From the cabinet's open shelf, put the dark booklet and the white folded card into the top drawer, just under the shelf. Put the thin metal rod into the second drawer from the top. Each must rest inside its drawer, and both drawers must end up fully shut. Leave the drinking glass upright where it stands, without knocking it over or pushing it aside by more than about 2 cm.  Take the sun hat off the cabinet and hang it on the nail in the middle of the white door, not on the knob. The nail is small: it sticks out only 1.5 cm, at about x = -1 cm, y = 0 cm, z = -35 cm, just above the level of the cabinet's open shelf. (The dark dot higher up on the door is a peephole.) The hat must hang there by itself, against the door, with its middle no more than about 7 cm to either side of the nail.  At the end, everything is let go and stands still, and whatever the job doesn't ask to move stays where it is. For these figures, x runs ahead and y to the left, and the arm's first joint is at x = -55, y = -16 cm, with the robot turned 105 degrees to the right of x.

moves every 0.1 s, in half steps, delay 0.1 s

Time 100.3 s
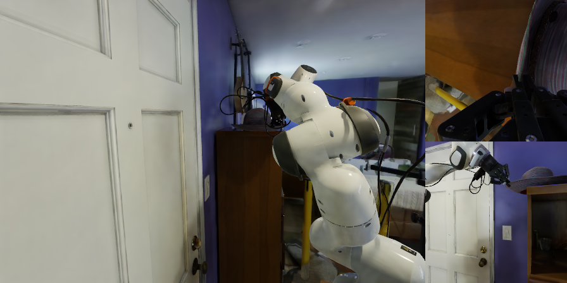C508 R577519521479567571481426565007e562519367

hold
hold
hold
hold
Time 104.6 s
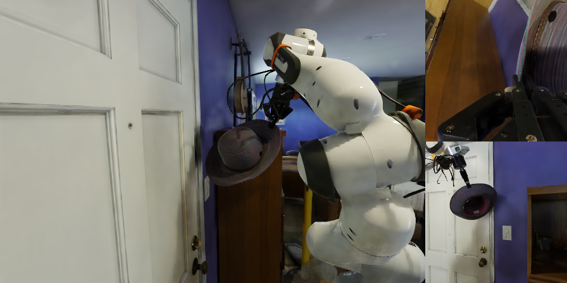C508 R558518458477592531408490463007e568524341

R447556435534428477493
R445558433536428479493
R440560429538428481493e532580386
R436562424538428483493e540586389
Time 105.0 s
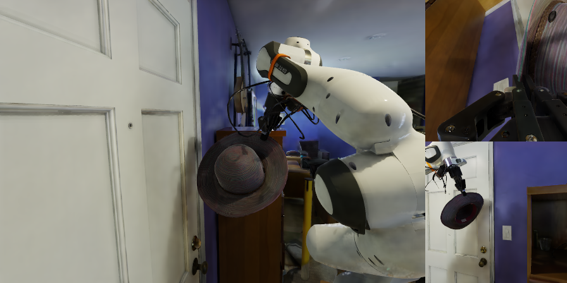C508 R546529444477593529434507425007e572532326

R431564420541428485493
R421568417541426489493
R413570412543426494493
R407572408544426498493
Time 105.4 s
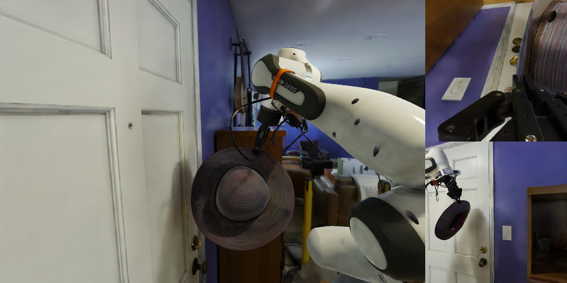C508 R535541429475592529472522406007e580543313

R404574402546426502493
R400576395546426504493
R399576391545428508493
R397574389545430512493
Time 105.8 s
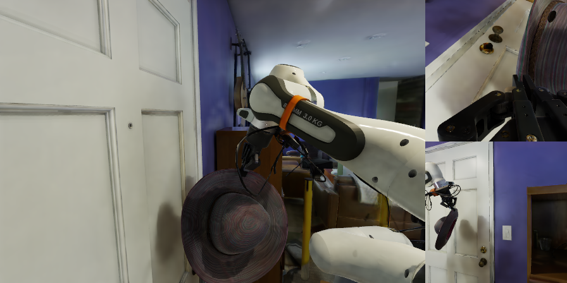C508 R521554413468590529509534406007e591555303

R397572389545432516493
R397570391543432518493e644594488
R399568391542434520493e648570509
R397566389538432521493
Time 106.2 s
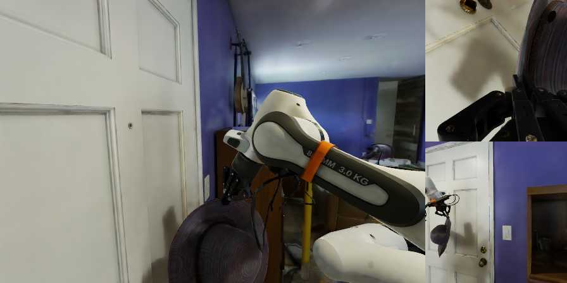C508 R503570391456585529547550427007e610569299

R393564385534430521493
R393562389532432521493
R401550411529444518493e565470536
R408542430525454518493e539452533
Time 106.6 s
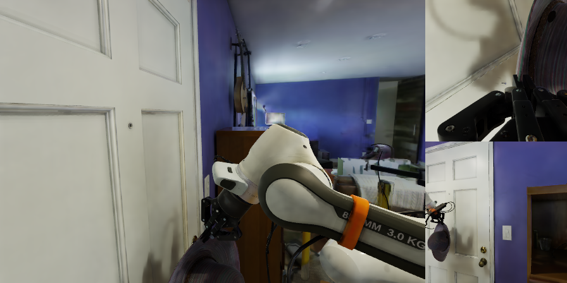C508 R489585370444580522568560458007e625572302

R422526451517466517493
R431518464509474515493
R447502483505484516493
R455490492503490516493
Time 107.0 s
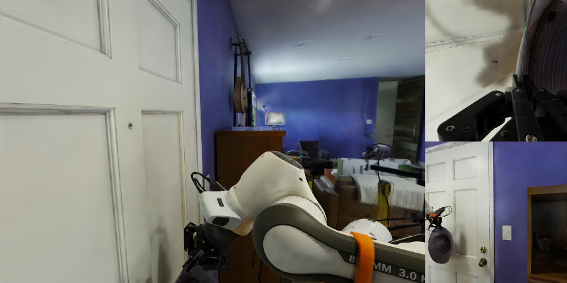C508 R481594361440578518574562475007e628568304

R464476499501496516493
R472466502498500518493
R475462506498502518493
R477460508498504518493
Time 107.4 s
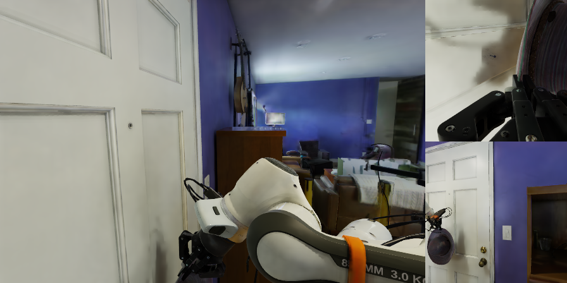C508 R479595360440578516575562478007e627566305

R477460510498504518493
R477460510500504518493
R481464510501504516493
R487472509499504512493
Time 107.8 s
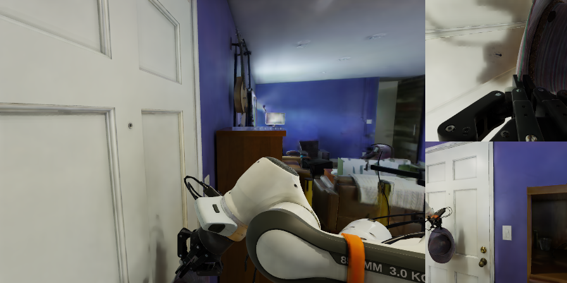C508 R477593361437576517572565478007e627565305

R494482505499502508493
R498490502
R500494500
R502496500
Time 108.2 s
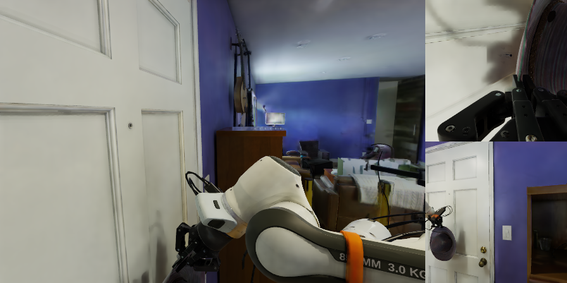C508 R476591361434573517570568477007e627565305

hold
hold
hold
R502504500
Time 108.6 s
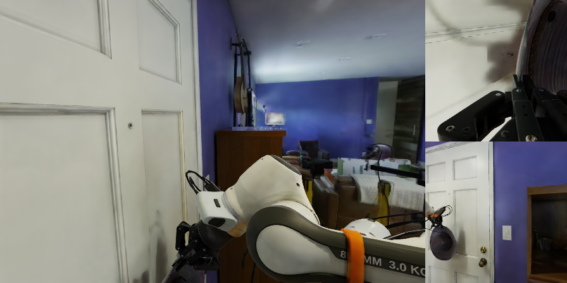C508 R476590361434573517570568477007e626564305

R502504500
R502502500
R502502500
R502502500
R502502502
R502502502
R502502502
R502502502
R502502502
R485504507
R467504513
R448504520500502498493
R432502524
R420500525
R416498523502498498493
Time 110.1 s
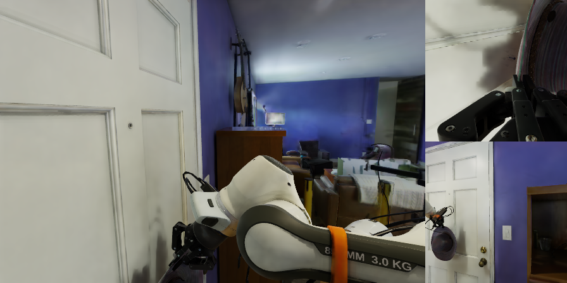C508 R472592364435574518570567475007e620560305

R416500521
R418502517
R437510511
R453518504
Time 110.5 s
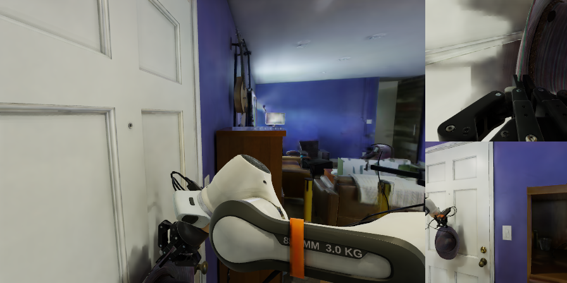C508 R463593367437575518571566474007e611556304

R468524499502494500493
R474526498502494502493
R476528500504496502493
R478530504
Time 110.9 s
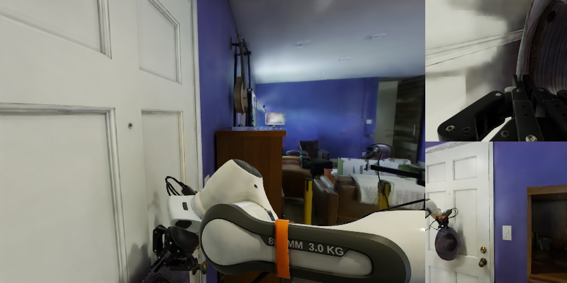C508 R461596367437576517571565475007e608554304

R480528504
R482528502
R484528503
R484528503e480490502
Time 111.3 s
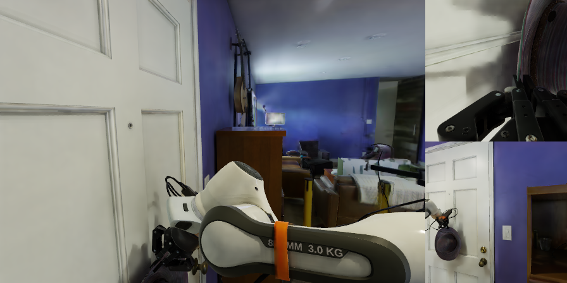C508 R461595367436575517570566475007e608554304

R484528503
R484528503
R484528503
R484528503
R490526501
R496522502
R496522502
R496522502
R494522501
R494522501
R494522501
R494522501
R494522501
R494522501
R496514500
R500506500
R500506500502498498519
R500506500502498498519
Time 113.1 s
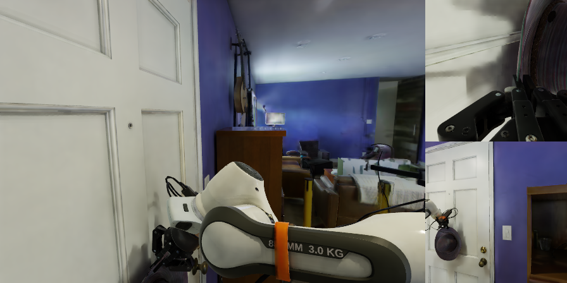C508 R461596367435574517570567475008e608554304

R500506500502498498518
R500506500502498498509
R500506500
R500506500
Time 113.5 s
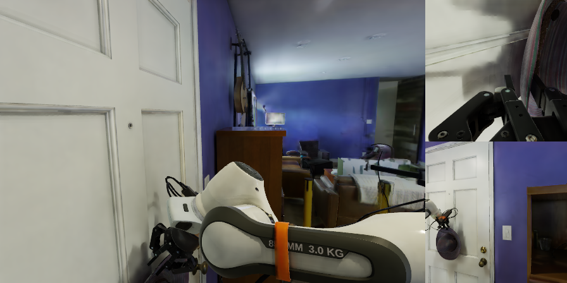C508 R461596367436575517570567475026e608554304

R500504502
R498504502
hold
hold
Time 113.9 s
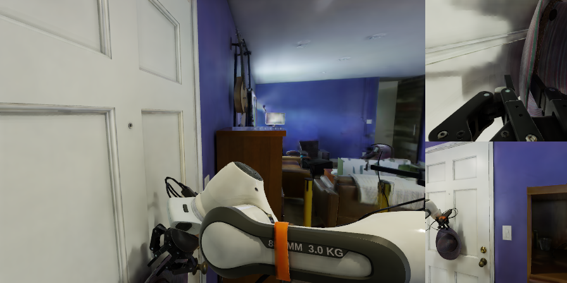C508 R461596367436575517571566476026e608554305

hold
R518476496
R537454491
R555432485
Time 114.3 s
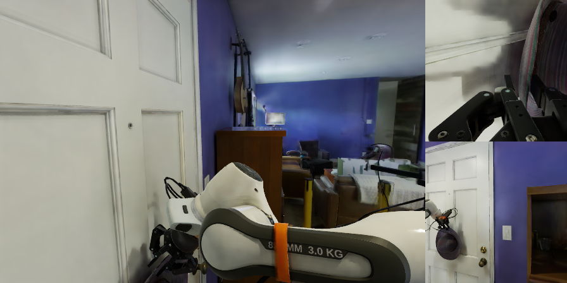C508 R461595367436575518572566478026e610553305

R572422480
R574424480494504501500
R574432482496506502500
R561450487496506502500
